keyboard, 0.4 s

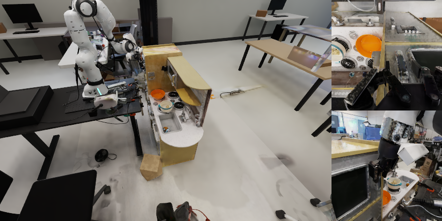R -239 678 1420, 29 95 8, -29 1 96, 51. Camera 999, 0 67 74, 100 0 0

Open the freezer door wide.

> w1
